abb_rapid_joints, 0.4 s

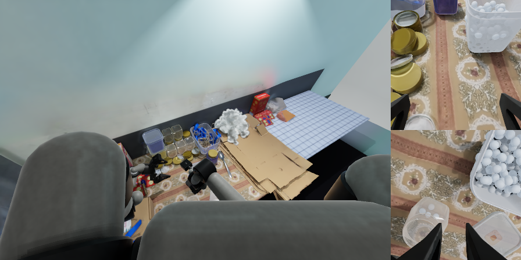R joints 16 5 -46 -110 -15 85 -3, 340 62 138, 18 15 -97, 67 -74 1, 23. L joints -5 13 26 -40 -27 -44 -79, 449 227 90, 27 -81 -52, -95 -31 0, 89. Torso joints 440. Base. Camera 67 59 804, 69 1 -72, 0 -100 -1
T_ROB_R: MoveAbsJ [16.0,5.0,-46.3,-110.4,-15.5,85.0,-3.0], vmax, fine, tool0;
T_ROB_R: g_MoveTo 23.3;
T_ROB_L: MoveAbsJ [-4.8,13.1,26.1,-40.0,-27.4,-44.3,-78.8], vmax, fine, tool0;
T_ROB_L: g_MoveTo 89.0;
Set_torso [440.3];
Set_base [0.0,0.0,0.0];

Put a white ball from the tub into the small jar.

T_ROB_R: MoveAbsJ [10.9,-4.8,-39.6,-98.7,-15.5,86.3,-3.6], vmax, fine, tool0;
T_ROB_R: g_MoveTo 23.4;
T_ROB_L: g_MoveTo 89.6;
